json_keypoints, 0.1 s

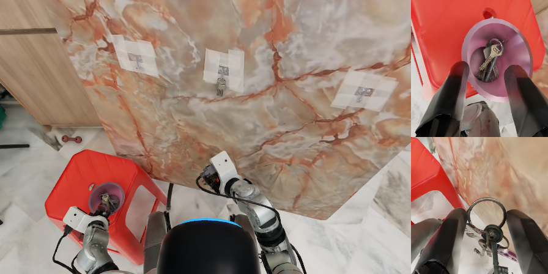R 321 1 231, 62 52 -59, 64 -77 0, 34. L 231 353 93, 61 39 -69, 77 -47 42, 31. Camera 1 -4 934, 53 3 -85, 5 -100 -1
{"right": {"points": [246.6, -60.9, 301.7, 304.1, 21.7, 231.1, 338.4, -19.4, 231.3]}, "left": {"points": [157.7, 306.7, 176.4, 250.6, 341.0, 104.1, 211.3, 365.1, 82.8]}}

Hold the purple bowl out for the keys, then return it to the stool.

{"right": {"points": [246.6, -60.9, 301.7, 315.0, 8.8, 231.3, 327.8, -6.5, 231.3]}, "left": {"points": [138.1, 312.3, 161.2, 234.5, 352.2, 96.5, 194.7, 369.9, 68.8]}}
